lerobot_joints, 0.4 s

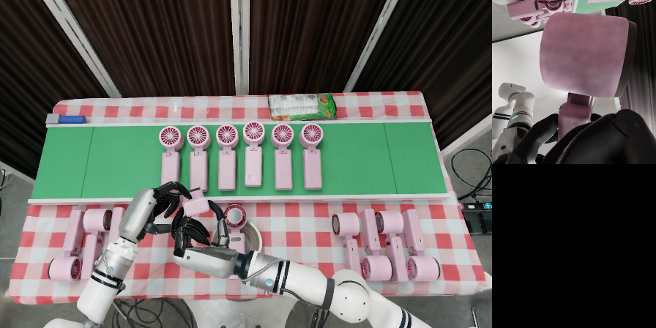R joints 26 -113 57 -108 99 18 18, 354 94 291, 91 17 -39, -25 96 -16, 49, tips -31 93 118, -47 132 135, -42 84 79, -49 82 58, -69 84 49. L joints 22 -122 -65 -102 -155 17 -98, 368 117 230, 9 -100 -1, 97 8 23, 30, tips 15 98 112, 36 123 138, 40 86 94, 46 86 65, 62 90 52. Camera 209 -6 889, 37 1 -93, 3 -100 0
{"right_j1.pos": 26.2, "right_j2.pos": -113.1, "right_j3.pos": 56.6, "right_j4.pos": -108.2, "right_j5.pos": 99.0, "right_j6.pos": 18.5, "right_j7.pos": 17.6, "right_grip.pos": 46, "right_thumb_x.pos": -31.1, "right_thumb_y.pos": 93.3, "right_thumb_z.pos": 117.9, "right_index_x.pos": -47.3, "right_index_y.pos": 131.8, "right_index_z.pos": 134.6, "right_middle_x.pos": -41.6, "right_middle_y.pos": 84.1, "right_middle_z.pos": 79.4, "right_ring_x.pos": -49.5, "right_ring_y.pos": 82.2, "right_ring_z.pos": 57.6, "right_little_x.pos": -68.6, "right_little_y.pos": 83.6, "right_little_z.pos": 49.1, "left_j1.pos": 22.0, "left_j2.pos": -121.7, "left_j3.pos": -64.6, "left_j4.pos": -102.2, "left_j5.pos": -155.3, "left_j6.pos": 16.5, "left_j7.pos": -98.4, "left_grip.pos": 29, "left_thumb_x.pos": 14.8, "left_thumb_y.pos": 97.7, "left_thumb_z.pos": 112.0, "left_index_x.pos": 36.4, "left_index_y.pos": 122.5, "left_index_z.pos": 138.2, "left_middle_x.pos": 39.7, "left_middle_y.pos": 85.6, "left_middle_z.pos": 94.1, "left_ring_x.pos": 45.8, "left_ring_y.pos": 85.9, "left_ring_z.pos": 65.4, "left_little_x.pos": 62.3, "left_little_y.pos": 90.2, "left_little_z.pos": 52.3}

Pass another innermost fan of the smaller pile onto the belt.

{"right_j1.pos": 26.4, "right_j2.pos": -112.9, "right_j3.pos": 56.4, "right_j4.pos": -108.2, "right_j5.pos": 99.2, "right_j6.pos": 18.4, "right_j7.pos": 17.4, "right_grip.pos": 24, "right_thumb_x.pos": -31.2, "right_thumb_y.pos": 93.1, "right_thumb_z.pos": 118.1, "right_index_x.pos": -47.2, "right_index_y.pos": 131.2, "right_index_z.pos": 134.5, "right_middle_x.pos": -41.5, "right_middle_y.pos": 84.1, "right_middle_z.pos": 79.4, "right_ring_x.pos": -49.5, "right_ring_y.pos": 82.2, "right_ring_z.pos": 57.6, "right_little_x.pos": -68.6, "right_little_y.pos": 83.6, "right_little_z.pos": 49.1, "left_j1.pos": 21.9, "left_j2.pos": -121.0, "left_j3.pos": -65.0, "left_j4.pos": -101.9, "left_j5.pos": -156.0, "left_j6.pos": 17.0, "left_j7.pos": -98.4, "left_grip.pos": 51, "left_thumb_x.pos": 16.9, "left_thumb_y.pos": 93.6, "left_thumb_z.pos": 118.7, "left_index_x.pos": 36.6, "left_index_y.pos": 128.8, "left_index_z.pos": 139.7, "left_middle_x.pos": 39.7, "left_middle_y.pos": 85.6, "left_middle_z.pos": 94.1, "left_ring_x.pos": 45.8, "left_ring_y.pos": 85.9, "left_ring_z.pos": 65.4, "left_little_x.pos": 62.3, "left_little_y.pos": 90.2, "left_little_z.pos": 52.3}
